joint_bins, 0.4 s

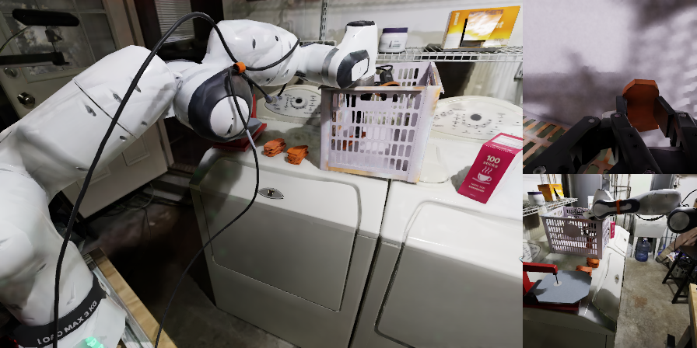R joints -14 60 8 -42 -4 119 -125, 858 -148 100, 29 0 -96, -86 -44 -26, 32. Camera 44 -455 449, 62 58 -52, 67 -75 -4

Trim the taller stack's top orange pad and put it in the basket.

129 128 127 128 129 128 128 0
